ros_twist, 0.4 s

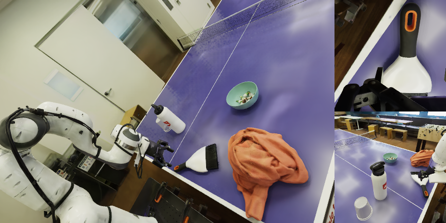R 350 107 111, 11 -25 -96, 83 55 -5, 88. Camera 249 -692 718, 30 84 -45, 50 -54 -68

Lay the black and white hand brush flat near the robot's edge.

finished: true
